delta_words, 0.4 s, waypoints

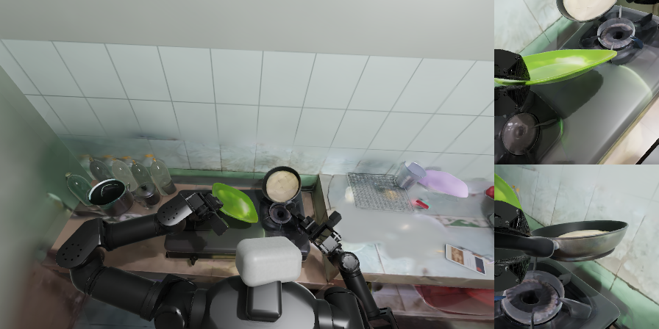R 238 1007 561, -48 35 80, 46 88 -11, 26. L -101 912 515, 23 87 44, -71 46 -53, 4. Camera 1310, 2 76 64, 100 -3 0

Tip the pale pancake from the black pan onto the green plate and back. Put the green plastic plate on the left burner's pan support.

R left 11 up 20 away 7 tipaway 4 ccw 1 tipright 1 close 26 L right 13 up 4 away 7 tipnear 1 cw 2 tipleft 1 close 4
